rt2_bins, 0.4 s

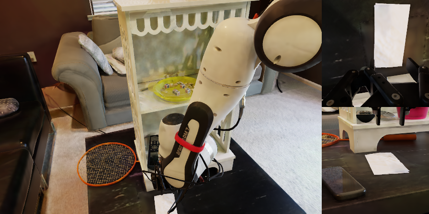R 565 197 106, 9 -1 -100, 48 88 4, 60. Camera 126 532 798, 71 -50 -51, -59 -80 -4

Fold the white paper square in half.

0 127 128 127 128 128 128 81
